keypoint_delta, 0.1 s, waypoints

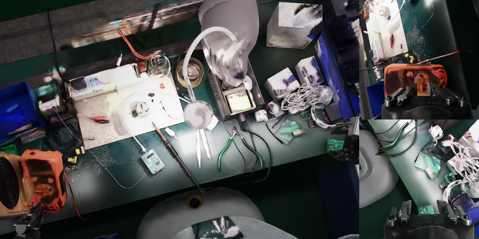R 411 1017 132, -17 98 7, 27 -2 96, 52. L -351 973 -39, 0 79 61, -2 61 -79, 22. Camera 1108, 0 98 19, 100 0 0

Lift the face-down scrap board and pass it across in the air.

R506502499517503488515504498 L500501499500498502501498502
